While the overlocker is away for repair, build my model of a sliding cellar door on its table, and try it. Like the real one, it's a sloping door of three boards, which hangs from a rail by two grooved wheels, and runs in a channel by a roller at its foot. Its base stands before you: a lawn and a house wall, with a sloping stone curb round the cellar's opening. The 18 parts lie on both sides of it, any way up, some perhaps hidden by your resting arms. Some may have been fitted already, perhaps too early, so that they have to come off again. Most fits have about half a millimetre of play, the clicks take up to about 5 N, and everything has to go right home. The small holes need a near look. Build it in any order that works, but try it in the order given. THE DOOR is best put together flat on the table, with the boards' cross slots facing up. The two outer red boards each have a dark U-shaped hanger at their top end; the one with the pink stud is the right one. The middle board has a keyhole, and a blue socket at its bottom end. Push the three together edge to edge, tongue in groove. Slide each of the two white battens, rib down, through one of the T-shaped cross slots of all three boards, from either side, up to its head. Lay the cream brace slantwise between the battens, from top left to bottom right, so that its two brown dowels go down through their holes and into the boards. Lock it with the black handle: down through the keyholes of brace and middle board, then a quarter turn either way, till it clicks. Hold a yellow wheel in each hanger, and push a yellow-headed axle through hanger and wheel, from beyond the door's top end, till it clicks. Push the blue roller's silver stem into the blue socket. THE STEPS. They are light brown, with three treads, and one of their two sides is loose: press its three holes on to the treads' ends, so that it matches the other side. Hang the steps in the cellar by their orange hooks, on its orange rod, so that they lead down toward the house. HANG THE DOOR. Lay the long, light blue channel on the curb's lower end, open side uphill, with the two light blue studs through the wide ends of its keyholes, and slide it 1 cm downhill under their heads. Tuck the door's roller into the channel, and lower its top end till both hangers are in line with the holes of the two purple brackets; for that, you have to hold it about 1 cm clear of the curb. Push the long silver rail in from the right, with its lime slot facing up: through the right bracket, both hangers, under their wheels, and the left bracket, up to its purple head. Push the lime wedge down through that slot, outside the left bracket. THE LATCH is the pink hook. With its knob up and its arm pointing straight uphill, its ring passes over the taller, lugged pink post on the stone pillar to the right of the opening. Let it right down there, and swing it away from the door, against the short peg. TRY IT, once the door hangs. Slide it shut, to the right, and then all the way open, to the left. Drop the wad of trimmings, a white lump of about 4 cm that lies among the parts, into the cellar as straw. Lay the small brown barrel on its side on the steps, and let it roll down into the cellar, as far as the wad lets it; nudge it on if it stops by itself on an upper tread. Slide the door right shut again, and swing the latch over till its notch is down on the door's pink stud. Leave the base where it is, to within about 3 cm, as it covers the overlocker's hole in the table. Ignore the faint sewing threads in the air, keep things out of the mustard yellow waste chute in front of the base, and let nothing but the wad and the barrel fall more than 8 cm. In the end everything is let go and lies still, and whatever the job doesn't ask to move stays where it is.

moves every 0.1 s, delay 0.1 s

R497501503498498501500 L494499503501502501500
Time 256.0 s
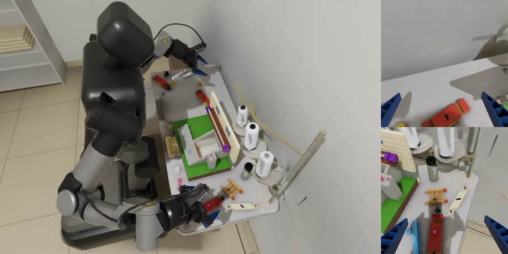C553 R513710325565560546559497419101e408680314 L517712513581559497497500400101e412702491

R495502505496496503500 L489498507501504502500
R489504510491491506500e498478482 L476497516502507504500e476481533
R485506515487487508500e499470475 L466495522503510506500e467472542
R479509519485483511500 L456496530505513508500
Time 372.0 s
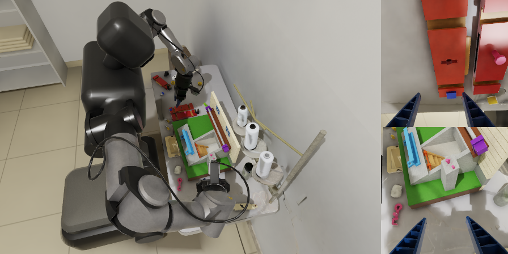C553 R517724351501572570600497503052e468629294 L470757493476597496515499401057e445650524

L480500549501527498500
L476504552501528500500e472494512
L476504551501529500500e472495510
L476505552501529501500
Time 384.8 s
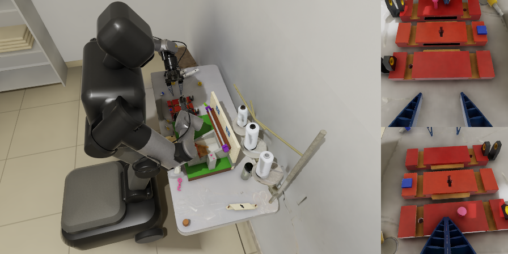C553 R481767472483569570597500524000e483693363 L472765514520571432404500472047e425673522

R500506497
R500506496
R500506495
R500506495
R500507495
R499507495
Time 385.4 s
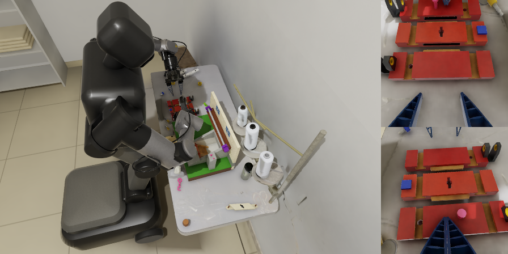C553 R481767473483569570597499524000e483693363 L472765514520571432404500472047e425673522

R499507495
R500507495
R500507495 L501504496
R499507495 L502508492
R500507495 L503510490
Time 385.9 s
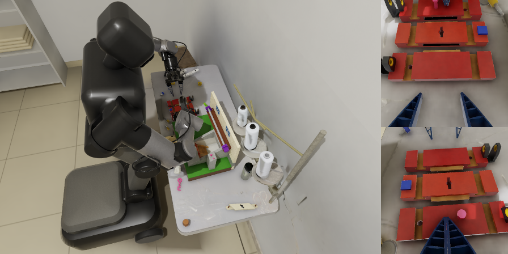C553 R481767473483569570597499524000e483693363 L472766512521571432404501472047e425674522

R500507495 L502510490
R500507494 L501506493
R500507494 L500503495
R500507494 L501501492
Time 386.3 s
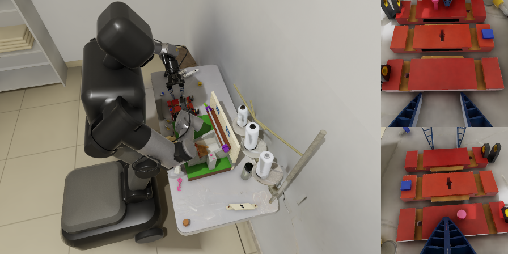C553 R481767473483569571597499524000e483693363 L474769509521570432404501472047e425675521

R500507494 L502501488
R500507494 L501501488
R500508494 L501501488
R500508494 L501500489
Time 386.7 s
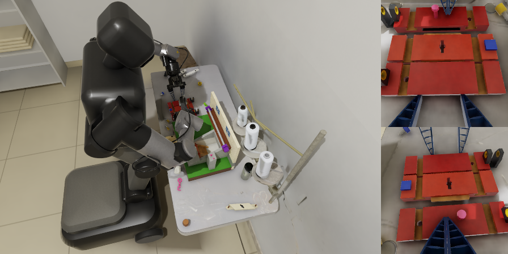C553 R481767473483569571597499524000e483693363 L475769503521570432404501471047e423674522

R500508494 L501500491
R500507494 L501501494
R500507494 L500501496
R500508494 L499501497
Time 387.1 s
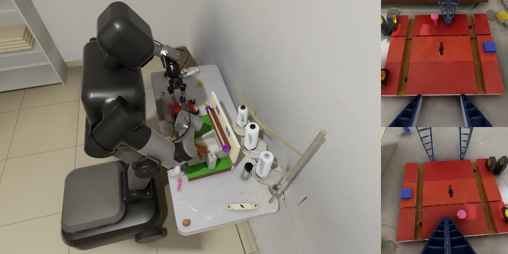C553 R481767473483569571597499524000e483693363 L476769500521570432404501472047e421674523

R500508494 L499501496
R500507494 L500500494
R500507494 L501500493
R500507494 L501500491
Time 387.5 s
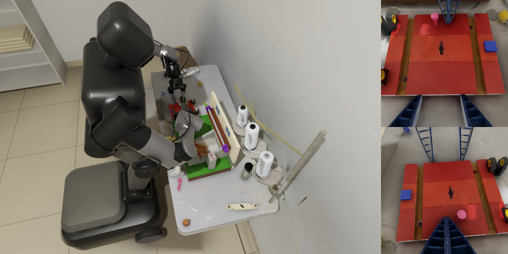C553 R481767473483569571597499524000e483693363 L476769500521572433404501471047e421673523

R500507494 L501500491
R500507494 L501499492
R500507494 L501499492
R500507494 L501499492
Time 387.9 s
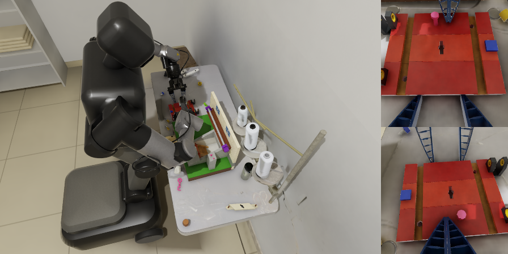C553 R481767473483569571597499524000e483693363 L476769500521572434404501471047e421673523

R500507494 L501499492
R500507494 L501499492
R500507494 L501499492
R500507494 L501499492
R500507494 L500498497
R500507494 L499497502
R500507494 L497491514500502500500
R500507494 L496487527
R500507494 L497485539507505496490
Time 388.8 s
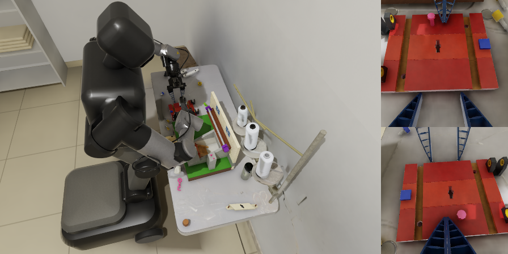C553 R481767473483569571597499524000e483693363 L474766505519571432404500473047e421671524

R500507494 L498486543512509494490
R500507494 L500488546517514493495
R500507494 L501492547520518491500
R500507494 L502493549521520492500
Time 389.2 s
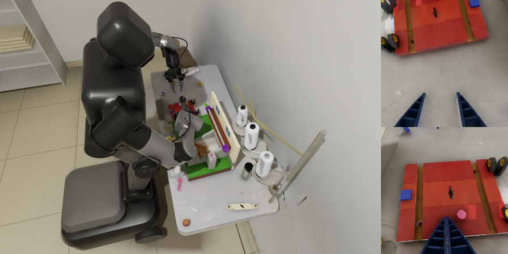C553 R481767473483569571597499524000e483693363 L473762524515583447401515495038e422665527

R500507494 L501494549521521494500
R500507494 L503494549521523495500
R500507494 L501494549520523496500
R500507494 L502493550520523497500
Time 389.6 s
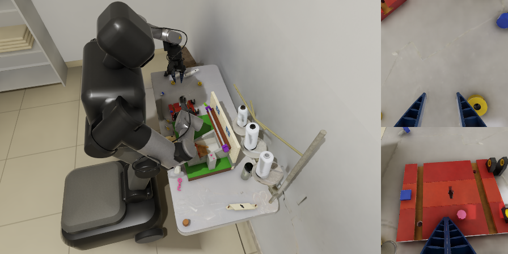C553 R481767473483569571597499524000e483693363 L473760544508595470408518533038e423659529

R500508494 L501493551520523499500
R500508494 L502494546517522501500e508500499
R500507494 L502494542516520502500e508503498
R500507494 L503496527510514501500
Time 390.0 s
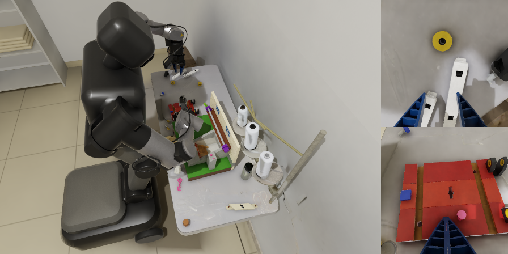C553 R481767473483569571597499524000e483693363 L472758564500600495424504565038e426657529

R500507494 L503497517506509500500
R500507494 L502498509504504500500
R500507494 L501499503
R500507494
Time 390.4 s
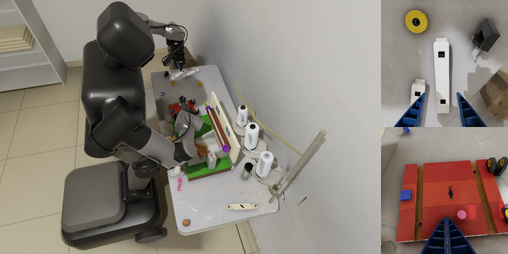C553 R481767473483569571597499524000e483693363 L473758567500600500429500571038e427658529

R500507494 L500499502
R500507494 L500499502
R500507494 L500499502
R500507494
R500507494
